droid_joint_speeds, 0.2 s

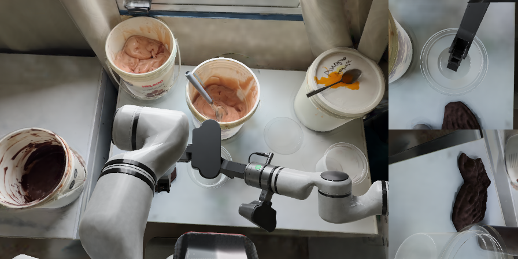R joints 53 59 -156 -125 -144 -20 134, 297 -2 131, 29 69 -67, 27 61 75, 0. L joints -166 -73 68 -99 155 62 -96, 244 94 231, 0 0 -100, -100 -1 0, 33. Camera 127 29 907, 32 1 -95, 3 -100 0

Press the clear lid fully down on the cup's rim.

[-0.04, 0.05, -0.01, 0.04, -0.04, -0.01, -0.02, 1.00, 0.00, 0.00, 0.00, 0.00, 0.00, 0.00, 0.00, 0.48]
